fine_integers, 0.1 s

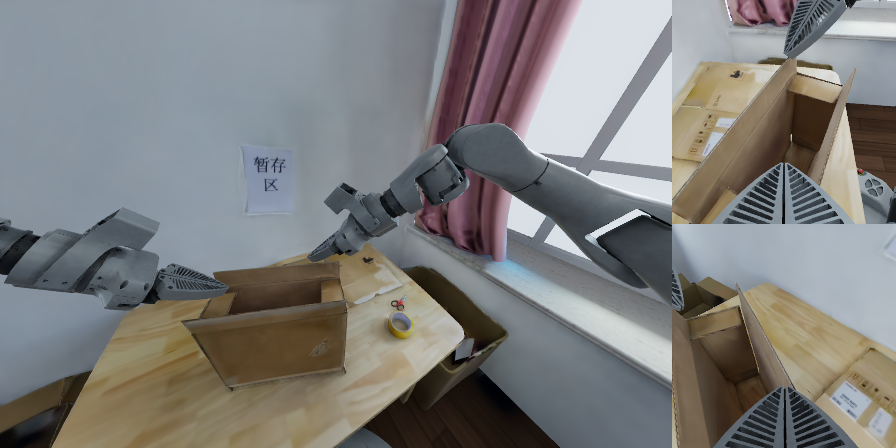R 435 86 441, 20 68 -71, 96 -29 -1, 0. L 329 273 441, 38 -59 -71, -84 -54 0, 0. Base. Camera 49 27 762, 87 0 -49, 0 -100 0
43543,8550,44143,-20435,-15097,-8436,0,32853,27293,44074,22893,-12420,9493,0,0,0,0

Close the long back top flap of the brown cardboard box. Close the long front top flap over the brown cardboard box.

45055,10482,43773,-20511,-15153,-8224,0,31010,25261,44534,22903,-12425,9510,0,0,0,1
